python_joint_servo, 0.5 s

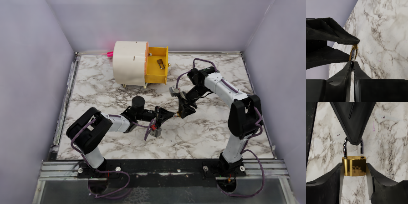R joints 21 106 85 -77 -47 -80, 250 -100 127, -36 66 -66, 93 24 -27, 37. L joints -41 97 35 51 56 67, 234 -52 132, -12 -99 -12, -52 17 -84, 5. Camera -154 49 962, 49 -1 -87, -1 -100 0
right.servo_j([0.368, 1.853, 1.492, -1.349, -0.822, -1.403])
right.gripper.move(0.037)
left.servo_j([-0.709, 1.698, 0.607, 0.891, 0.970, 1.176])
left.gripper.move(0.005)

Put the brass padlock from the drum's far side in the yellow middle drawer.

right.servo_j([0.368, 1.853, 1.492, -1.349, -0.818, -1.403])
right.gripper.move(0.000)
left.servo_j([-0.696, 1.654, 0.651, 0.700, 1.016, 1.392])
left.gripper.move(0.000)
